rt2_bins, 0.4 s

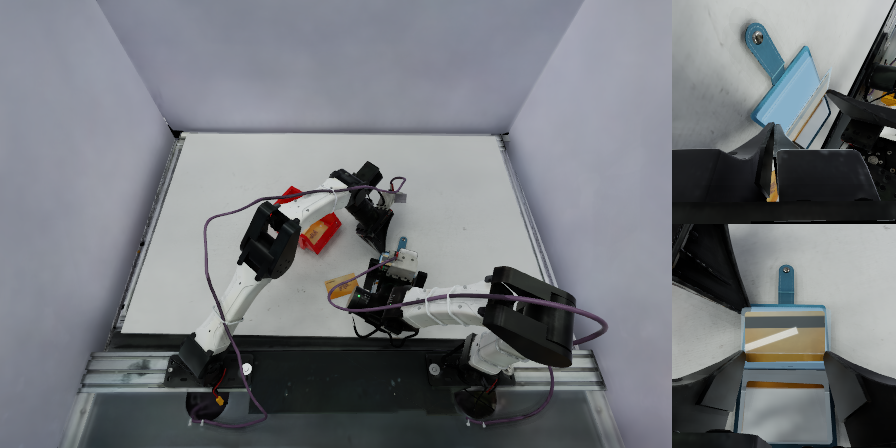R 226 -145 35, 87 -28 -40, -30 -95 1, 84. L 304 -120 30, -34 -65 -68, -58 -43 70, 0. Camera -110 8 857, 51 0 -86, 0 -100 0

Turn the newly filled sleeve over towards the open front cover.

0 128 128 128 128 128 128 60 129 128 127 128 126 129 255
